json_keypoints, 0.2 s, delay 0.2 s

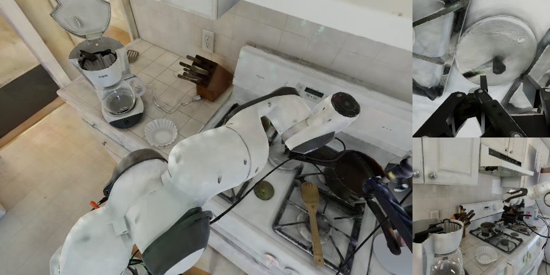R 628 -418 104, 25 3 -97, -10 99 1, 48. Camera 133 -242 779, 52 19 -83, 35 -94 0
{"arm": {"points": [597.6, -422.0, 219.9, 631.7, -452.1, 103.7, 624.6, -384.3, 104.1]}}

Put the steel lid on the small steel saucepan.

{"arm": {"points": [607.7, -420.5, 185.7, 641.9, -450.3, 69.4, 634.6, -382.5, 69.9]}}
